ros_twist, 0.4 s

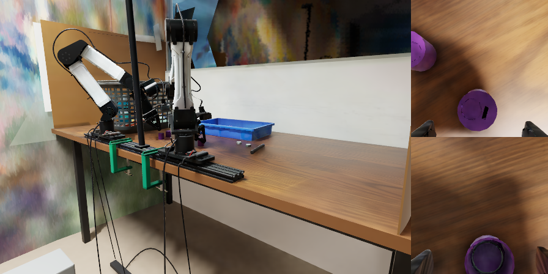R 224 -107 29, 54 -19 -82, -33 -94 0, 61. L 191 130 59, 41 -26 -88, -54 -84 0, 50. Camera -519 -792 242, 74 64 -20, 66 -75 0

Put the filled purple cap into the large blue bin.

right_twist: {linear: {x: -0.001, y: 0.001, z: 0.000}, angular: {x: 0.00, y: 0.01, z: 0.00}}
right_gripper: {position: 0.046}
left_twist: {linear: {x: 0.000, y: 0.000, z: 0.000}, angular: {x: 0.00, y: 0.00, z: 0.00}}
left_gripper: {position: 0.050}
